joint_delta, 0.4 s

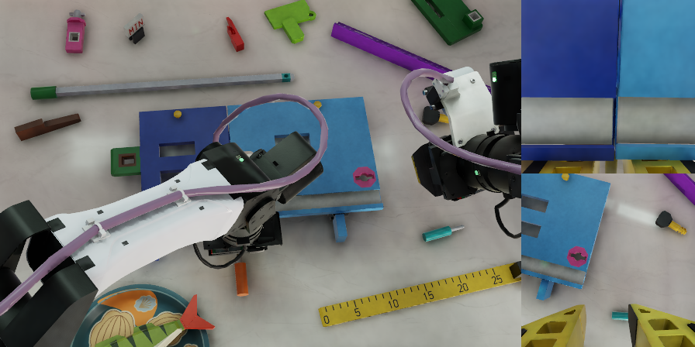R joints 8 76 66 -51 -6 -11, 323 -245 178, 46 18 -87, 35 -94 0, 27. L joints -51 122 90 -53 -7 -56, 282 -8 21, 14 1 -99, 9 -100 0, 13. Camera 3 2 859, 40 -5 -91, -3 -100 4

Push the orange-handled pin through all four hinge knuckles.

R500500500500500500499 L450446456474526457523
